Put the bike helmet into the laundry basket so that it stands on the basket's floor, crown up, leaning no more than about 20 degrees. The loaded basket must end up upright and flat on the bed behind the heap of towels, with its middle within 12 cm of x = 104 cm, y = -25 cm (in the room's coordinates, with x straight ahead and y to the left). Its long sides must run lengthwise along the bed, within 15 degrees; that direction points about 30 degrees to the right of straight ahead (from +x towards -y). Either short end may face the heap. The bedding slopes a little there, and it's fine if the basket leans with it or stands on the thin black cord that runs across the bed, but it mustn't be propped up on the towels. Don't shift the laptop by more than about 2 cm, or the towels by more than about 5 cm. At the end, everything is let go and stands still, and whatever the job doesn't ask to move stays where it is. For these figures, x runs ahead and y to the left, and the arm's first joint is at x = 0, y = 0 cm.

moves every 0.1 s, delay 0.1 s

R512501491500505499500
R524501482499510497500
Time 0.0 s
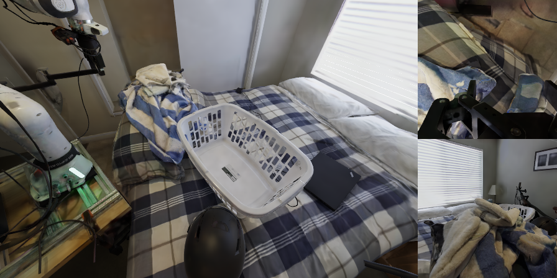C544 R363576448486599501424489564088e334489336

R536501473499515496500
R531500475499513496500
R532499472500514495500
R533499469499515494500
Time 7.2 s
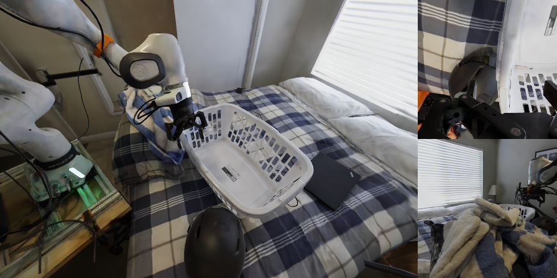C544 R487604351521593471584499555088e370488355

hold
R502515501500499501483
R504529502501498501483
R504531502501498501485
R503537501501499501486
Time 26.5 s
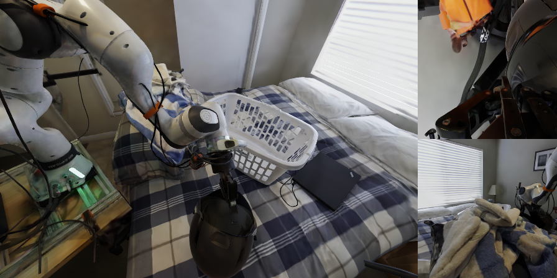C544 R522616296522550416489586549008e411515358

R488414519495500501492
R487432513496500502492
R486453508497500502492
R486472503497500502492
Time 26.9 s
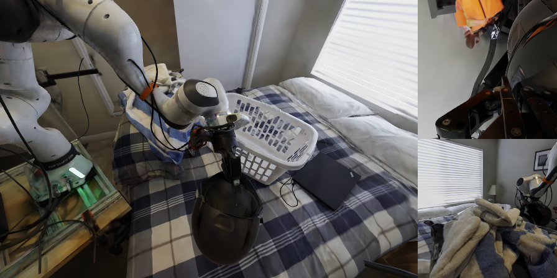C544 R522598301523549416490587548008e404508360

R487482500497500502492
R489484500497500502492
R491482500497500501492
R493481501497499501492
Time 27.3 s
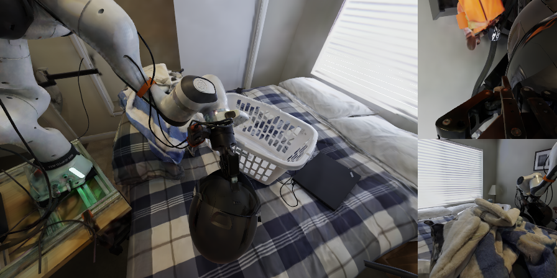C544 R520596301521549415489587547008e402506360

R495484502
R497490501
R499496500
hold
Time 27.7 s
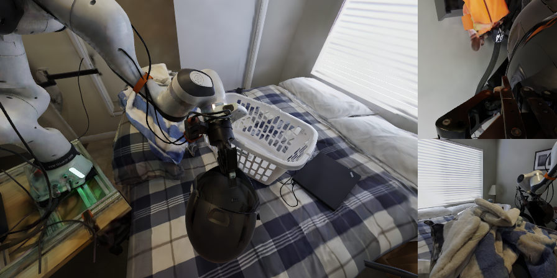C544 R518592302521547415488588546008e400504360

R502503499
R503503499
R503502500
R504502499
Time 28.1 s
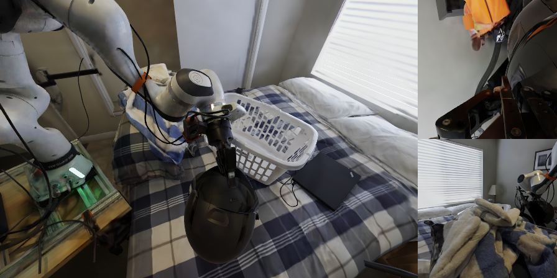C544 R518592302522547414487588545008e399503359

R503502499
R503502499
R503502499
R503502499
R508480507500496499492
R512457516501492500492
R515437524501489500492
R514424529502486501492
R512419531502485502492
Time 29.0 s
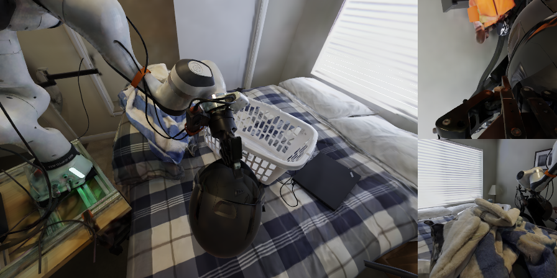C544 R522582305527546415486589544008e396501359

R510421531502484503492
R510426532503484503492
R510431533503484503492
R513440538503484503492
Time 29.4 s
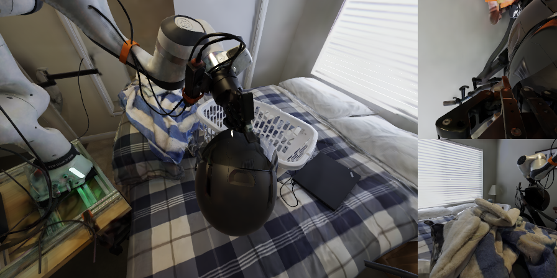C544 R527558313539546420479589541008e387496358

R517447542503483503492
R520460545503484504492
R522470546503484503492
R521479542503486503492
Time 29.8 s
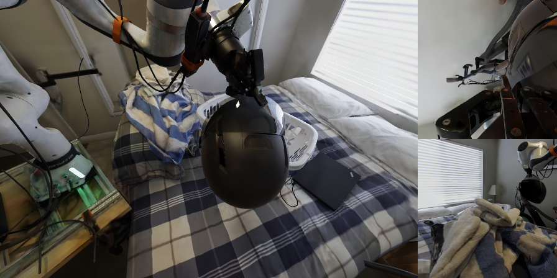C544 R531542324549547427472588538008e382493358

R523487542503486503492
R525491544503486503492
R528494546503485502492
R530497548502485502492
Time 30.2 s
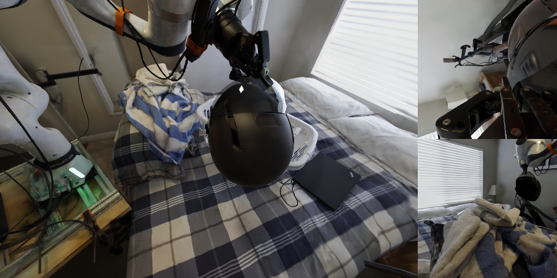C544 R536537336557550434465587536008e383493359

R532499549502485502492
R533500550502485502492
R527499539502488501492
R527499539502488501492
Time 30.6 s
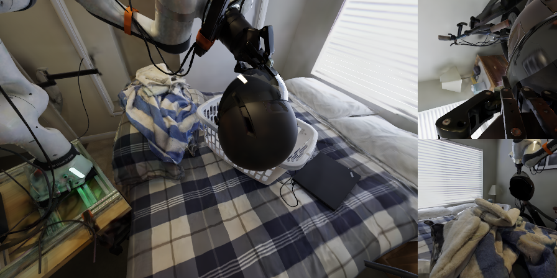C544 R543537348564551442460586532008e386495361

R528498541502487501492
R531498546502486501492
R526497539502488501492
R527498540502488501492
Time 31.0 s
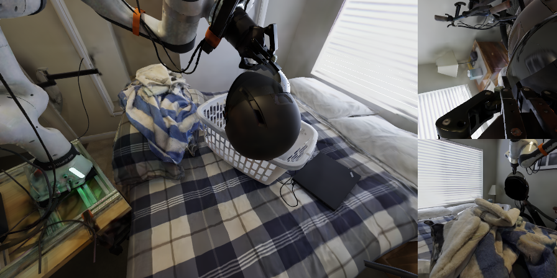C544 R549537358569552450456585528008e390497362

R528497543502487501492
R531497548502486501492
R527497540502488500492
R528497541502488500492
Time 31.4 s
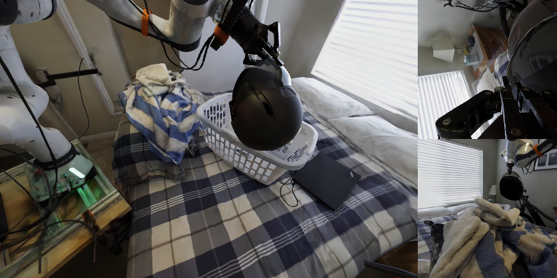C544 R555537369573554457452584524008e394500364

R529497542502487500492
R532496547502486500492
R527496539502488500492
R529497540502488499492
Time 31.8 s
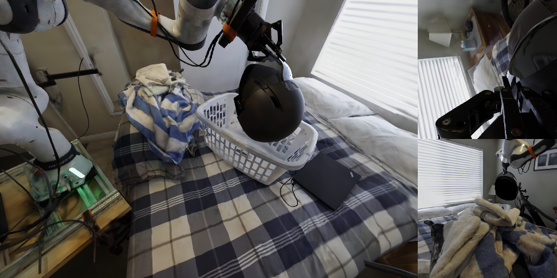C544 R560538380576555465448583519008e398504366

R530498542503487499492
R533498547503485499492
R527497537503488499492
R528502537502488499492
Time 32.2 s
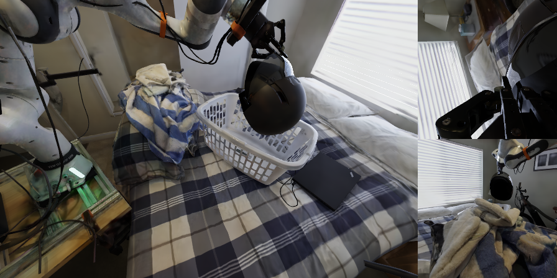C544 R566538390578556474446583515008e404509368

R529507539502488499492
R527508537502488499492
R526517537503488498492
R525524536503489498492
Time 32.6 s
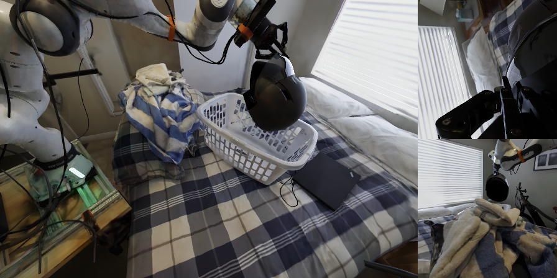C544 R571542399580557480443582510008e409515370

R521521529503491498492
R517527524503492498492
R513531519502493498492
R510533516502494498492
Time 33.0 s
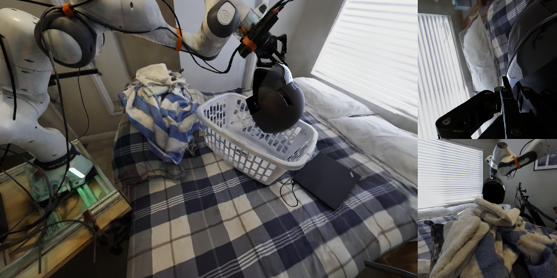C544 R575551405580558486443582507008e414522371

R508538513502496498492
R505540510502497497492
R503543508501498497492
R501532507501498497492
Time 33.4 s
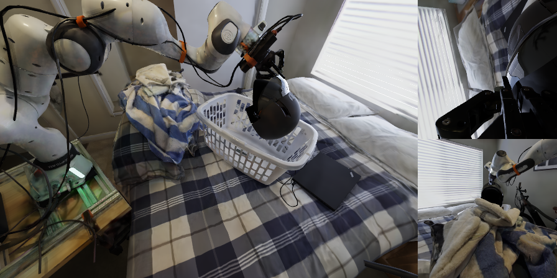C544 R578564406580558489442581506008e417526372

R500532508501498497492
R499532508502499497492
R498537508502499497492
R498530508502499498492
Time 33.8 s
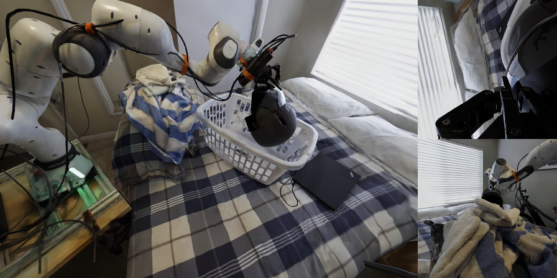C544 R578576406581558489442581506008e418529372

R499532508502498498492
R499533508502498497492
R499538507501499497492
R499530507501499497492
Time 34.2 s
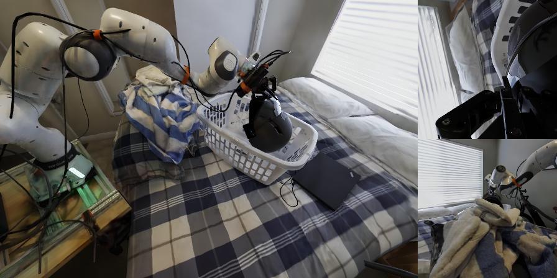C544 R578588406581558489442581506008e420532374

R499532508502499498492
R500533509502498497492
R500533508502498497492
R501535508501498497492
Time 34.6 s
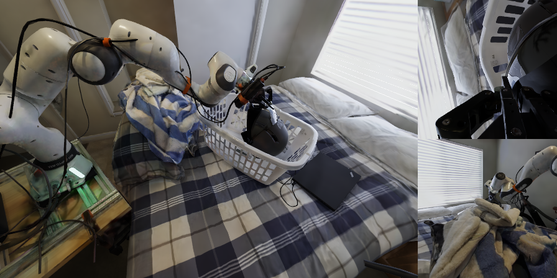C544 R577600406580558489442581506008e421537375

R501532508501498497492
R502525509502499497492
R504518510502499497492
R505509511502498496492
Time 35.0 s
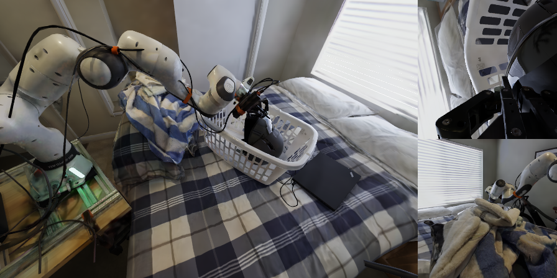C544 R576612406580559488441581506008e423542377

R505505511501498496492
R505503510501498496492
R505502510501498496492
R505502510501498496492
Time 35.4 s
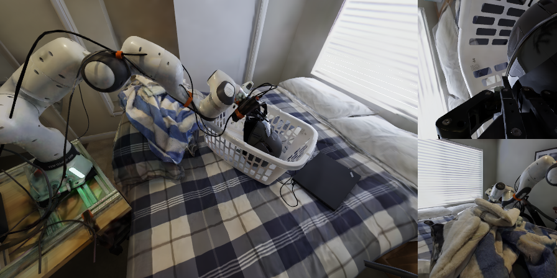C544 R576617406580559488441581506008e424545377

R505502510501498496492
R504504510502498497492
R503506510502498497492
R503505509502498497492
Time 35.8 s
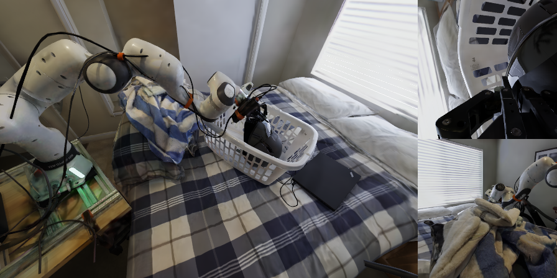C544 R577617406580558488442581506008e424546378

R502505509502498497492
R502505508502498498492
R502505508
R502505508
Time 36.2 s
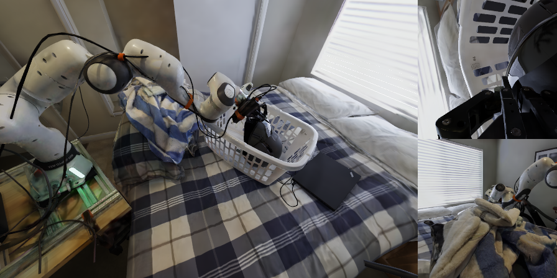C544 R577617406581558489442582506008e424547378

R502505508
R501504507
R501504505
R500503503
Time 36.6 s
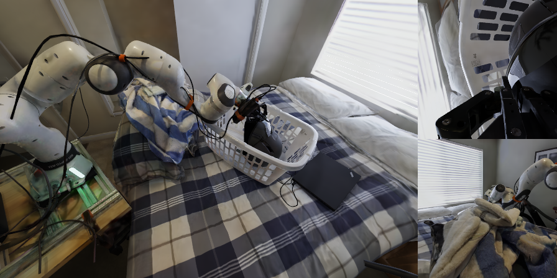C544 R578618408582557491443582505008e424548378

R500503501
R499502499
R499502499
R499502499
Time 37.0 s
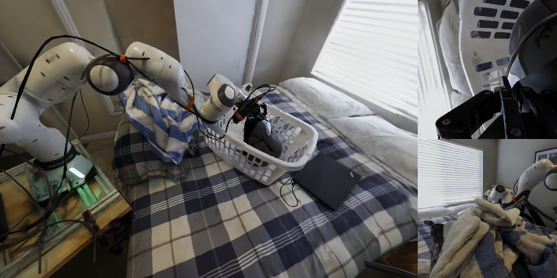C544 R578618409582556491444583506008e424549379

R499502499
R499502499
R499502499
R499502499
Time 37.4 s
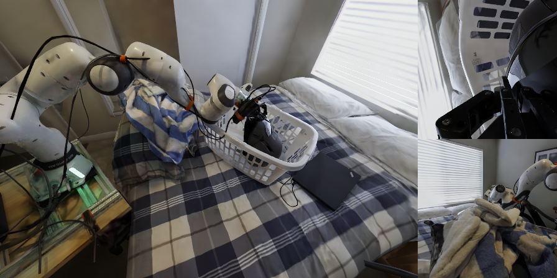C544 R578618408582556491444583507008e424549379

R499502499
R499502499
R489505508499501502492
R479509517499501504492
R469513524500502507492
R462516526500503509492
R458517522501505512492
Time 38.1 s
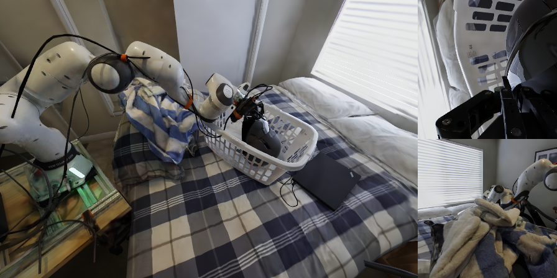C544 R575620414581558492443582506008e423548381

R455520521502505514491
R452523522502505516491
R450527524502504518489
R450530524502504519488
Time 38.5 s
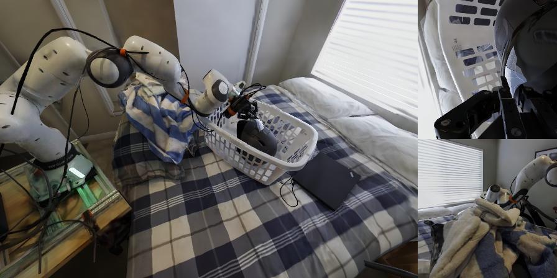C544 R568624421576564490436577508013e421545384

R451533523502503519486
R455534519502503519527
R459534515502502519525
R468527506501502515524
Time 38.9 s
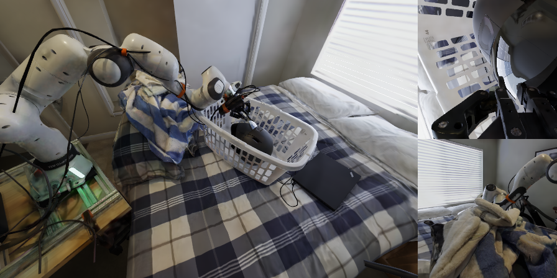C544 R559631430567574491427567511019e420543386

R473526503501501514522
R482520502500500511515
R488511504500499509507
R494501505500499506500
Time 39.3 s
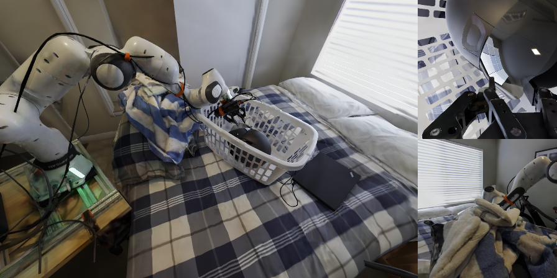C544 R551642432556582491419557515042e420545386

R497497506499498504516
R498497507499498504516
R498499508500498504515
R499501508500499504507
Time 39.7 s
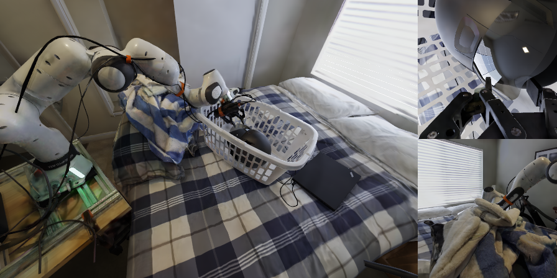C544 R549644433552585491417553515055e421546385

R499501508500499504500
R500501508500499504500
R500498507500498503500
R501496506
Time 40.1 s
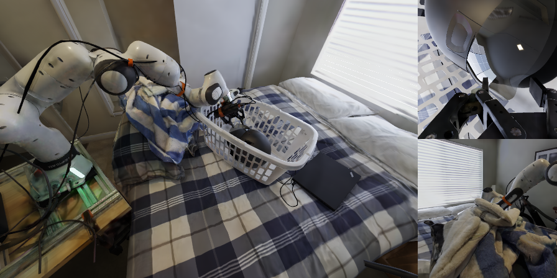C544 R548647434550586491415550515058e421548386

R501495504
R501494503
R501493503
R501493503
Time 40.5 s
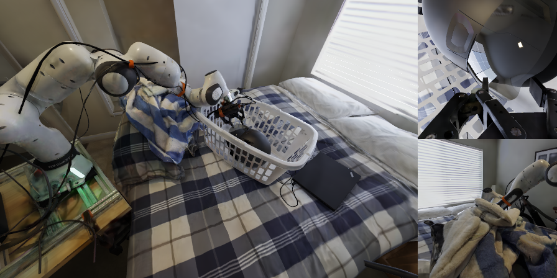C544 R548647435549587492415550515058e421549386

R501493503
R501495502
R500497501
hold
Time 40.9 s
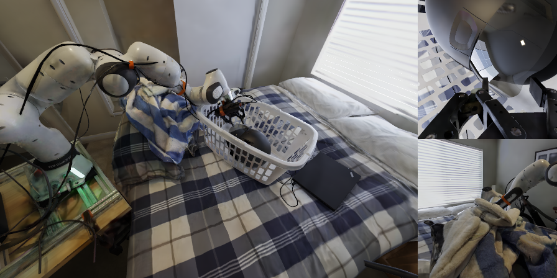C544 R549646435548587492414549514058e422549385

hold
hold
R493487500500501500513
R486474501500502500513
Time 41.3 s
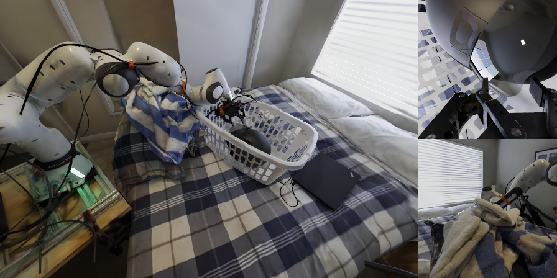C544 R549645436548587492414549514059e422548385

R482463499502506499510
R478456495503510498500
R477456489504516498500
R478458483505520497500
